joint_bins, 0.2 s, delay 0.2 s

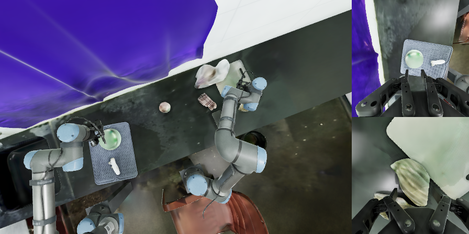R joints -131 -128 -86 -56 90 -89, 426 -901 14, 0 0 -100, 73 -69 0, 88. L joints -106 -98 -80 -92 90 -287, 488 68 336, 0 0 -100, -100 0 0, 35. Camera 309 -331 1444, 10 -4 -99, -36 -93 0

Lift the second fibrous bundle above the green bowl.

128 128 128 128 128 128 88 128 128 128 128 128 128 103
